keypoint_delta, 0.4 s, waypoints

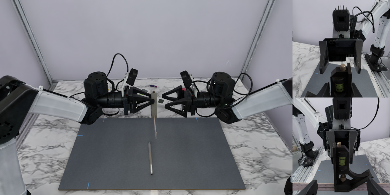R 68 435 487, -100 0 -4, -4 19 98, 68. L 8 426 488, 100 2 3, 3 -21 -98, 27. Camera 656, -1 65 76, 100 1 0

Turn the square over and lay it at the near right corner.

R500500498499500500501501509 L498500499500503530502490477
